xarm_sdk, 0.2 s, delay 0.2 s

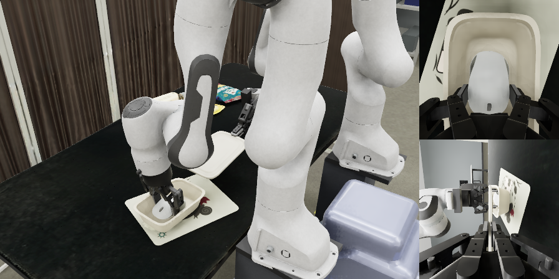R 271 43 125, 1 98 -20, 0 -20 -98, 4. L 280 350 39, 0 -20 -98, -100 1 0, 58. Camera -356 947 781, 54 -66 -53, -78 -63 0
right.set_servo_cartesian([270.6, 43.5, 124.7, -101.7, -0.1, -0.8])
right.set_gripper_position(42)
left.set_servo_cartesian([280.2, 350.2, 38.9, -179.8, -11.4, -90.5])
left.set_gripper_position(575)

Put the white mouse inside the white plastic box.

right.set_servo_cartesian([270.4, 43.6, 124.7, -101.7, -0.2, -0.8])
right.set_gripper_position(0)
left.set_servo_cartesian([279.1, 349.6, 57.3, -180.3, -11.8, -90.4])
left.set_gripper_position(725)
